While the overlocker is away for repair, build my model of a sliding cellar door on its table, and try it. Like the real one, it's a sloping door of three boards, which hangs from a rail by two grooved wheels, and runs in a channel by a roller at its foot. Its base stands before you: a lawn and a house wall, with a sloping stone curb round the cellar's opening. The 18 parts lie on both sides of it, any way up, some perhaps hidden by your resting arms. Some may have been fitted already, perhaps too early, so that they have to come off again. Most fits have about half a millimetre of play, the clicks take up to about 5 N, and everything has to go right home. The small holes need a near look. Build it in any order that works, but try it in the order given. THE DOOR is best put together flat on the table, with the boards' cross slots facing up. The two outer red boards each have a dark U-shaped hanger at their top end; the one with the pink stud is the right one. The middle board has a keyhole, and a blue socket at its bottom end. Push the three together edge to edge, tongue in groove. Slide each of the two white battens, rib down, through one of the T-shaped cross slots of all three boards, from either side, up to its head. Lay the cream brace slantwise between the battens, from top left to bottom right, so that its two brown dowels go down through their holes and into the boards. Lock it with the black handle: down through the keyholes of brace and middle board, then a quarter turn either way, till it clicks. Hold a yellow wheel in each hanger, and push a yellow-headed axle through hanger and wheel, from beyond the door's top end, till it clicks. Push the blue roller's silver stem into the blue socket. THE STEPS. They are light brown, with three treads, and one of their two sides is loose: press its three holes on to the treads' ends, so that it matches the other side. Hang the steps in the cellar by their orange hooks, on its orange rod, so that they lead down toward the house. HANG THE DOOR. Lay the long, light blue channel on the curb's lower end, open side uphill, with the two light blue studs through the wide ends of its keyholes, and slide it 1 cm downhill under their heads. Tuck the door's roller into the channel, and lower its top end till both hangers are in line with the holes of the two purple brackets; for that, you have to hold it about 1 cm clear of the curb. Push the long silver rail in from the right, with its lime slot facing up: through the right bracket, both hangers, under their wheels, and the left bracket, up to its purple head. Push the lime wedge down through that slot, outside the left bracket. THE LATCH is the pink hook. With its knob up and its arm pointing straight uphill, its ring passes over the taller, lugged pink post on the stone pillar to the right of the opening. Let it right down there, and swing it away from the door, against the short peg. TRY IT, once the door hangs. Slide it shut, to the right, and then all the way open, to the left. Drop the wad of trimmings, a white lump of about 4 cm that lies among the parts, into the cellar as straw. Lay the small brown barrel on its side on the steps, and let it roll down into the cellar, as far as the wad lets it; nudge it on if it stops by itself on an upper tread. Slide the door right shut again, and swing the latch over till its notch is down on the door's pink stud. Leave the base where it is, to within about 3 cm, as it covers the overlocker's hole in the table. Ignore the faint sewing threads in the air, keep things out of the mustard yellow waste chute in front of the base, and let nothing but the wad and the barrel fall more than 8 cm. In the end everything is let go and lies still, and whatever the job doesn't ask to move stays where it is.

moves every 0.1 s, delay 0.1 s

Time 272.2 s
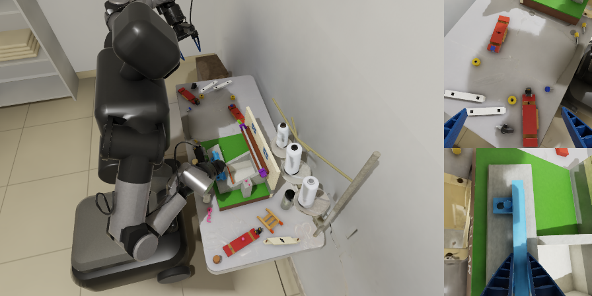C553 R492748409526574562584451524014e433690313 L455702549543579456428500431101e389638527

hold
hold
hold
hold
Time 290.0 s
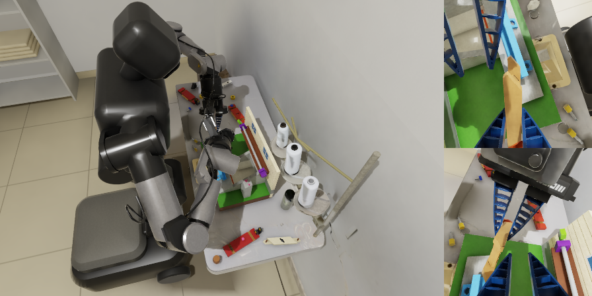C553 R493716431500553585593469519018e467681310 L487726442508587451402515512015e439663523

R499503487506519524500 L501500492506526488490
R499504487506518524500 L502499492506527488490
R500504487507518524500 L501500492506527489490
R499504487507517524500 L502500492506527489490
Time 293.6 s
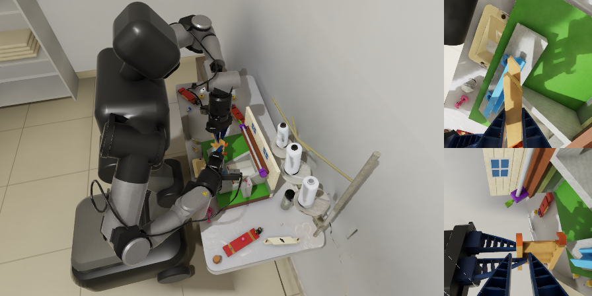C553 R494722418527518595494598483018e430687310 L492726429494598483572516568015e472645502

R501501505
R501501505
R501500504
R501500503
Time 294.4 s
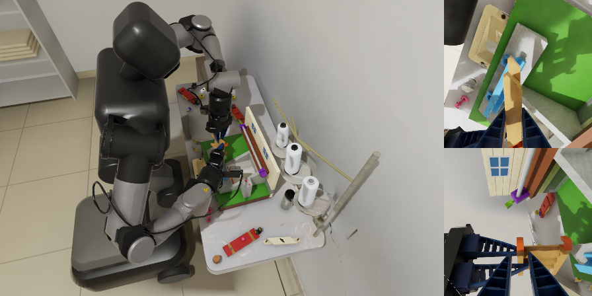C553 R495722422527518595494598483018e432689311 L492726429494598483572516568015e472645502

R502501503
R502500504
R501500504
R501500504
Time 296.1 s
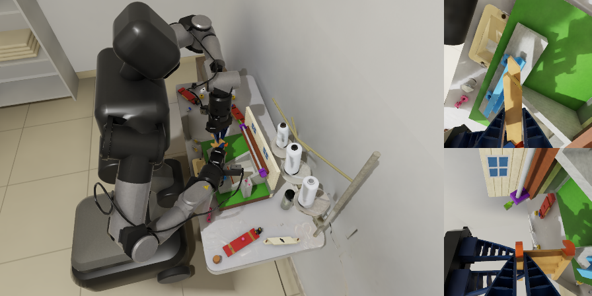C553 R496723424527518594494598483007e433689312 L492726429494598483572516568025e472645502

hold
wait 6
L500494501
L500487503
L501477501497500500500
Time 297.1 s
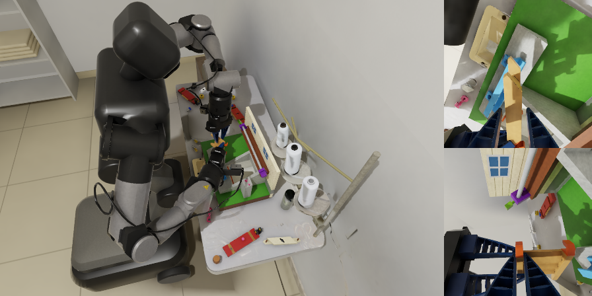C553 R496723424527518594494598483008e433689312 L492723430494598483571516568026e471643503

L501470500495500501500e494478509
L500472497490497502500e488483516
L500477493485495503500
L500487496480493505500
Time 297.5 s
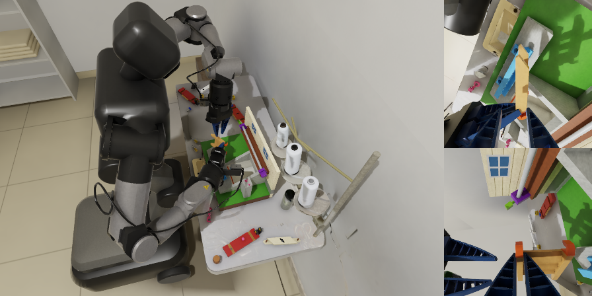C553 R496723424527518594494598483008e434689312 L491712428492595469568528567026e465640510

L502494500476490505500
R497495503500498498493 L505500515478485504500
R495490507500496496493 L507502525480483503500
R490478515499491490493 L505506536484483502500
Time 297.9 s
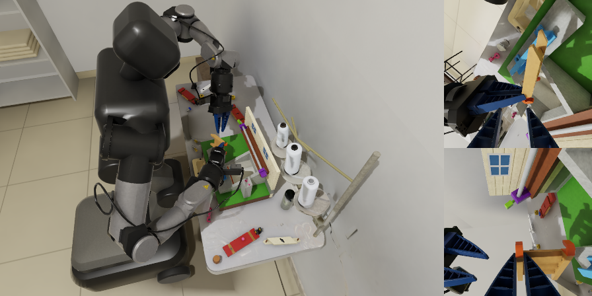C553 R495721425526518595497598482007e436689311 L493710432496579438555553565026e449644522

R486469520499487486493 L505510545488482502500
R482465524499483482493 L501512549493482501500
R479467525499481480493 L497514551496483501500
R478470523499481479493 L491514550498486501500e456494509
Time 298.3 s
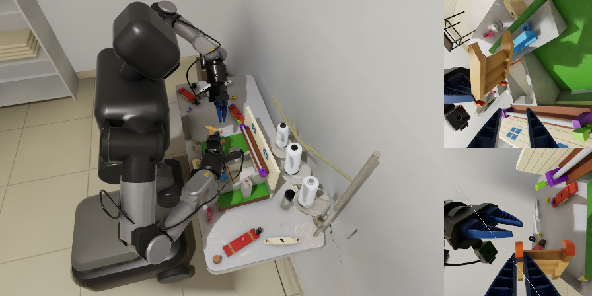C553 R488709433508516598525595483007e446688310 L494715452512570430538562569026e429643530

R477475521499481478493 L490515551500486501500e460492506
R476479518500480477493 L485514550501487501500
R477482516500480477493 L482514550503487501500
R479486512500481478493 L479513549504488502500
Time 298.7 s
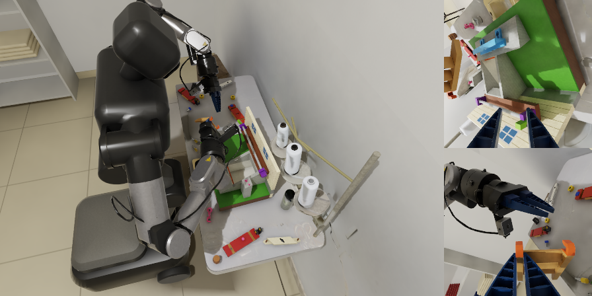C553 R478701440485519597557582493007e460688314 L489720473525571434524561575026e415636532

R478488510500480477493 L476512548505490502500
R480493507500480477493 L477510544506491502500
R482495504501480477493e524500517 L478508538505492502500
R484499501500480478493e522499516 L484505526504495501500
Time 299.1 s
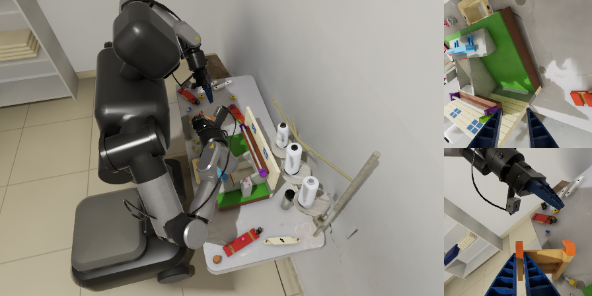C553 R469699443465527590580558514007e471687319 L479723490531576443514556582026e408626531

R487501499500481478493 L489504518503497502500
R490505496501480478493 L494502507
R492508493500480478493 L498502502
R495510491500480478493
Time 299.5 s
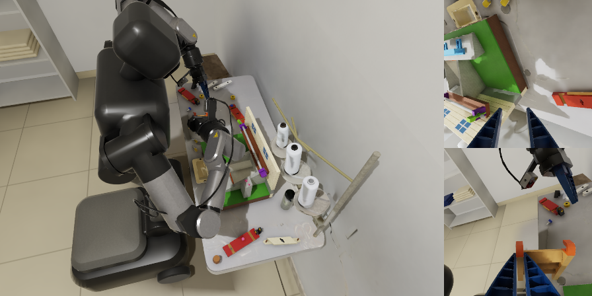C553 R465701440452541577587530539007e480685325 L477724495532578446511554584026e407622530

R497511489500479478493
R502513487499480479493
R505514486499479479493
R509516483499479480493
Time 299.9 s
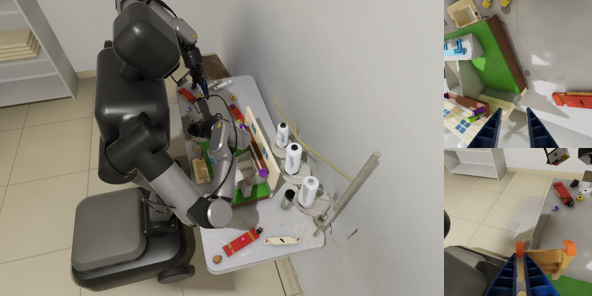C553 R465707435446558561576503565007e488680330 L477724494532578446511554584026e407622530

R512517482499479480493
R516517480498480481493
R519517479497480481493e521471504
R524517478496479481493e522467504
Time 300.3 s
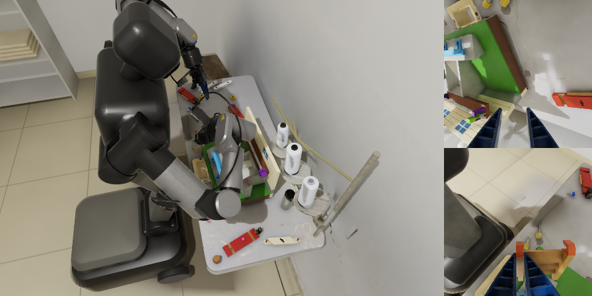C553 R471715426449574543551486585007e495673333 L477725494531578446511554584026e407622530

R527517476496479481493
R531516476495479482493
R533516475494479482493e513474505
R536514475494480482493e513471504
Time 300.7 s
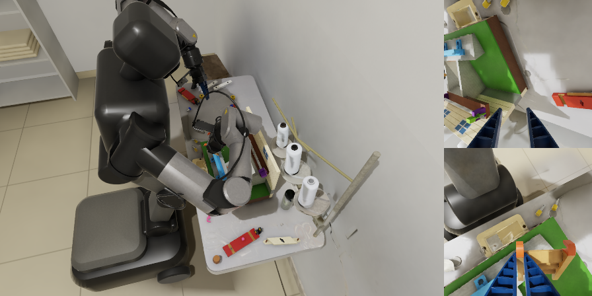C553 R483722416460589523516482597007e501664335 L477725494531578446511554584026e407622530

R540513472493480483493
R541515473492480484493
R541517474492481485493
R533525479493485488493e505487506
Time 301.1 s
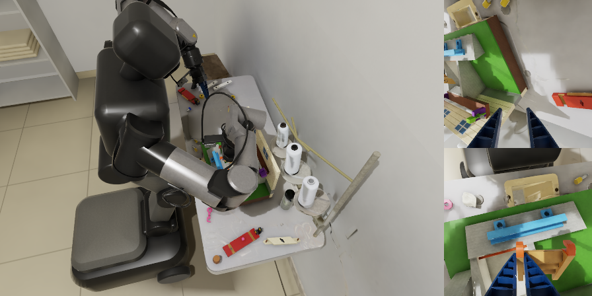C553 R501729405480598504483492598007e505656337 L477725494531578446511554584026e407622530

R526533483494489491493e505491507
R518539487495493494493
R512543495498498497492
R502534498499499499490
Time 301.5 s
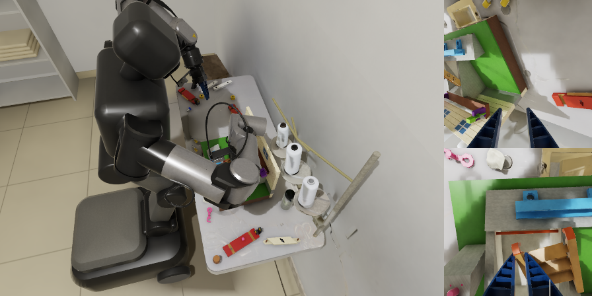C553 R509744400488599497472500596011e506656340 L477725494531578446511554584026e407622530

R500524499499500500489e502500507
R500512499500500500490e503494505
R502503497499500499490
hold
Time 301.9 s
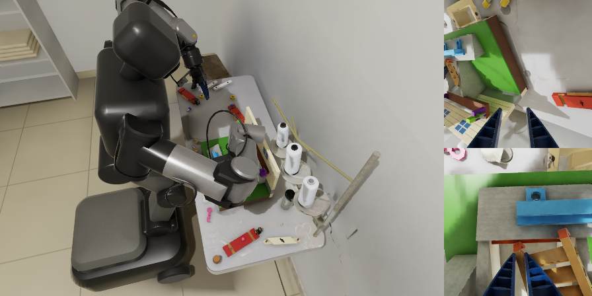C553 R508750400488599497472500596010e506657341 L477725494531578446511554584026e407622530

hold
hold
R501495499
R501489499
R500486500
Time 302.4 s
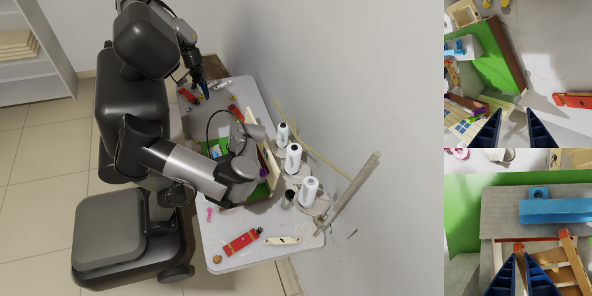C553 R509748399489599496472501596010e506655341 L477725494531578446511554584026e407622530

R500486501e505481500
R500486500e505479501
R502486498
R500492500
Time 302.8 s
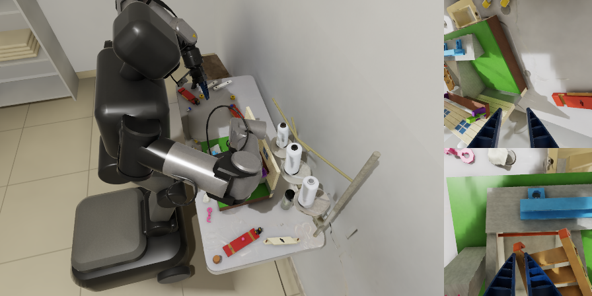C553 R509742399489599496472501596009e507650341 L477725494531578446511554584026e407622530

R499497500
hold
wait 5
R498497500
R496494499
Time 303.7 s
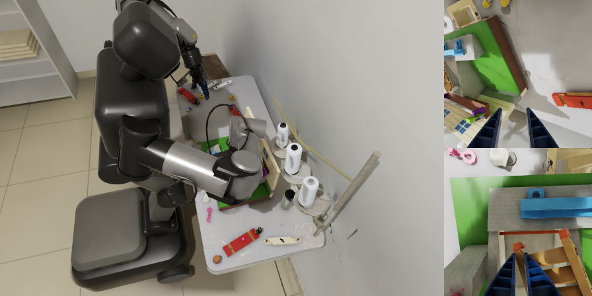C553 R509741399489599496472501596009e507648340 L477725494531578446511554584026e407622530

R493490496499499500491
R491487492e501481496
R492491489498498500491e501480497
R496497485497497499491
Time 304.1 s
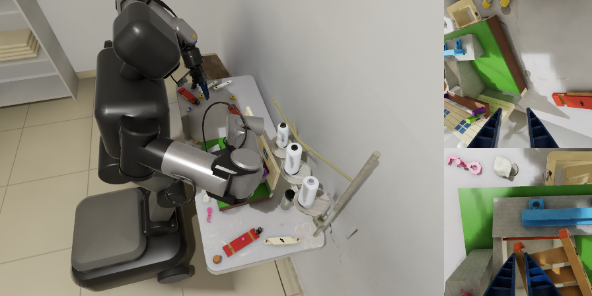C553 R505737396489599494470502595009e508645339 L477725494531578446511554584026e407622530

R495499486497497499491
R495499486497497499491
R496500491498498500491
R497502490497498500491e501488502
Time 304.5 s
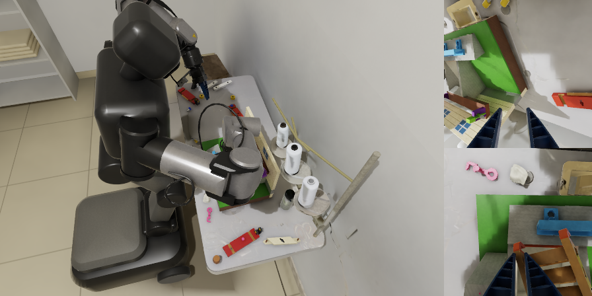C553 R503737391490599490467506594009e507641337 L477725494531578446511554584026e407622530

R497503487497498499491e501486503
R498502485496497499491
R497502485496497499491
R497503486497497499491
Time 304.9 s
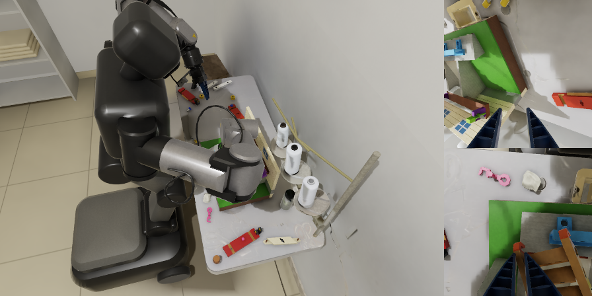C553 R502737386491598485464511593009e508638337 L477725494531578446511554584026e407622530

R497503488498498500491
R497503487497498500491e500494500
R496503485496497500491e500494501
R496502486496497500491
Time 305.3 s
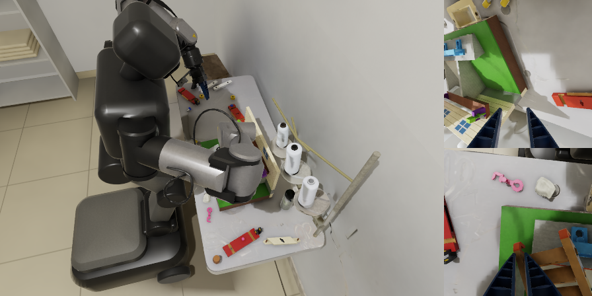C553 R501738380492598481461515591009e507637336 L477725494531578446511554584026e407622530

R496502486497497500491
R497503485497497499491
R497503487497497500491
R496503487497498500491
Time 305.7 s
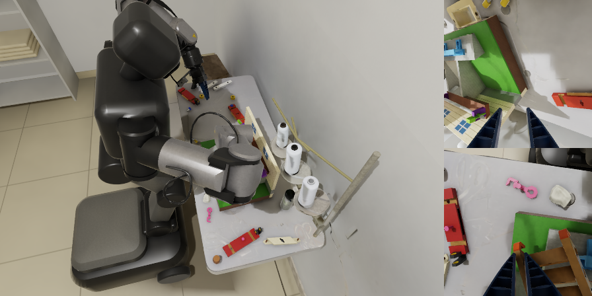C553 R500739375494597476457519588009e507636336 L477725494531578446511554584026e407622530

R497503486497498500491
R496503485496497500491
R497504485496497500491
R496504485497497501491
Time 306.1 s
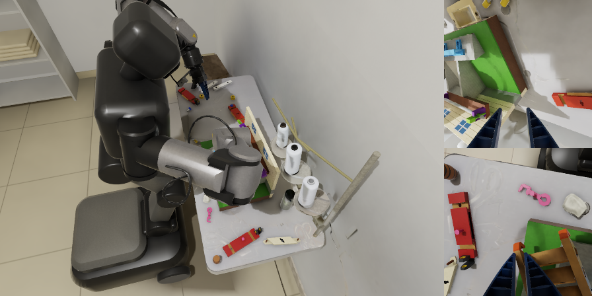C553 R499740370495596471454523586009e507637335 L477725494531578446511554584026e407622530

R496503487497498501491
R497503487497498500491
R498503486497497500491
R498503484496497500491
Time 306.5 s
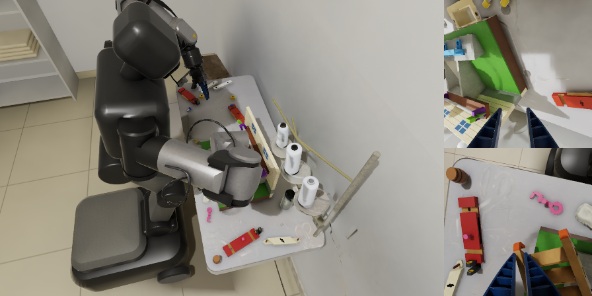C553 R498741364496594467451527583009e506637334 L477725494531578446511554584026e407622530

R498503484496497500491
R497504484496498501491
R498503487497498501491e497507493
R499503487497498500491e497507493
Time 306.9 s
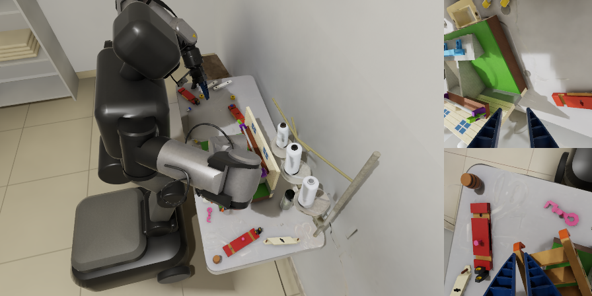C553 R498742358497592462448531579009e506638332 L477725494531578446511554584026e407622530

R498504487497498500491
R498504485497497501491
R498503484496497501491
R498503484496498500491
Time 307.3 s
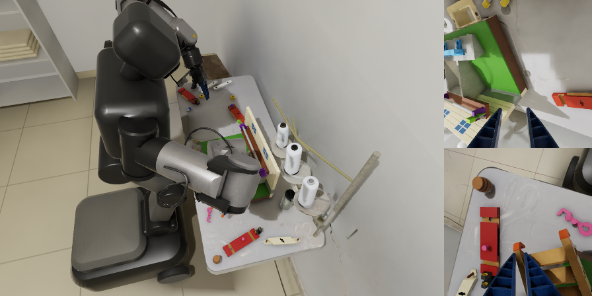C553 R498743353498591458445535576009e505639330 L477725494531578446511554584026e407622530

R498503488497498500491
R498504487497498501492
R499505486497497501492e497508493
R499505484496498501492e496509493
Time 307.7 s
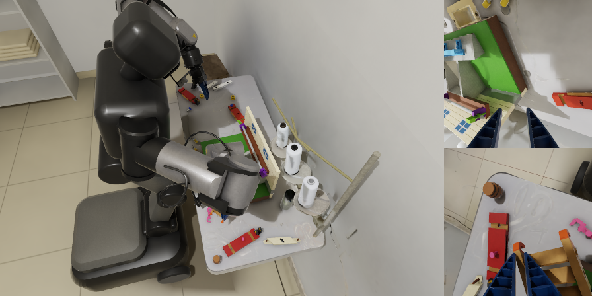C553 R497744348500589454442538572009e504640329 L477725494531578446511554584026e407622530

R498505485496498501492
R499505486497498500492
R498508488497498500492
R498511490497498501492
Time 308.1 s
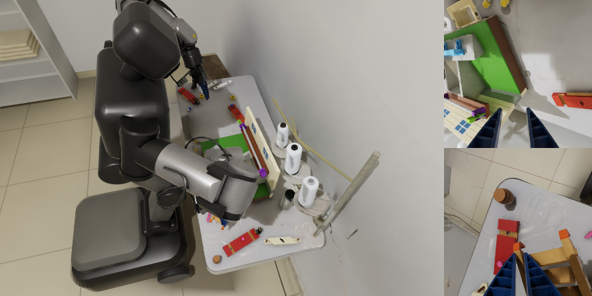C553 R497746342501587450440541569009e503643328 L477725494531578446511554584026e407622530

R498513491497499501492
R499511493e497513497
R498511497e497513497
R498512500
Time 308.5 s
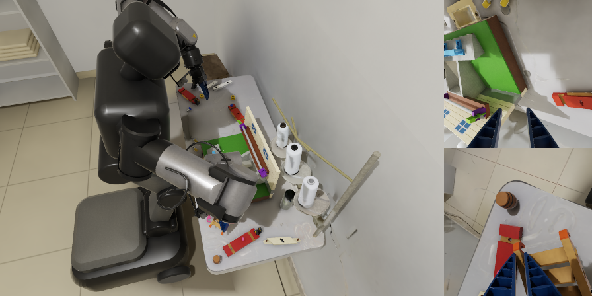C553 R497751340501585448439542567009e503647328 L477725494531578446511554584026e407622530

R499512501
R499511501
R499510500
R499510500
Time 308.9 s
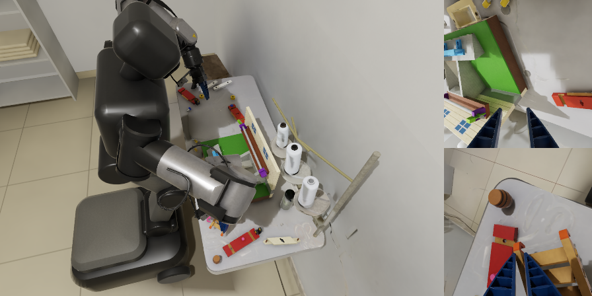C553 R497755341501585448439542568009e503650329 L477725494531578446511554584026e407622530

R499506500
R499506500
R499507500e497509499
R499507500e497510499
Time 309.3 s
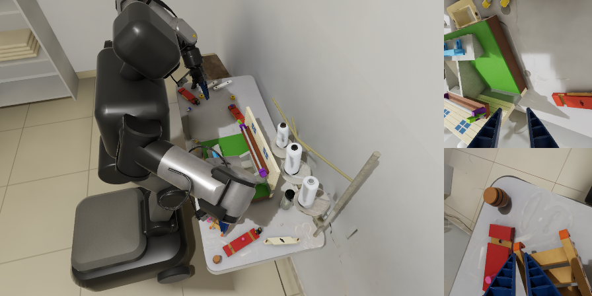C553 R497757341501585448439542567009e503652329 L477725494531578446511554584026e407622530

R498506501
R499506501
R500505500
R500505500
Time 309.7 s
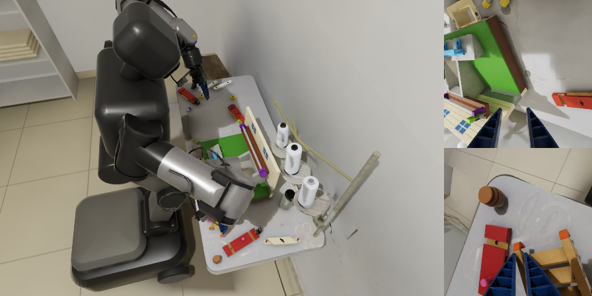C553 R496759341501585448439542568009e502654329 L477725494531578446511554584026e407622530

R500505501
R499505500
R499505500
R499505500
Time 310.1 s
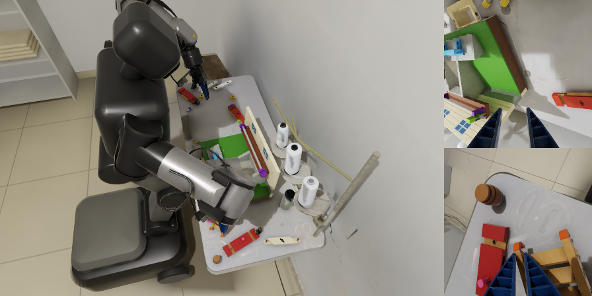C553 R496760341501585448439542568009e502655330 L477725494531578446511554584026e407622530

R499505500
R499505500
R499505500
R499505500
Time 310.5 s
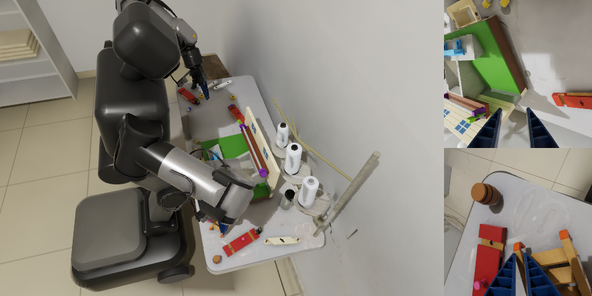C553 R496762342501585448439542568009e502656331 L477725494531578446511554584026e407622530

R499505500
R500503500
hold
hold
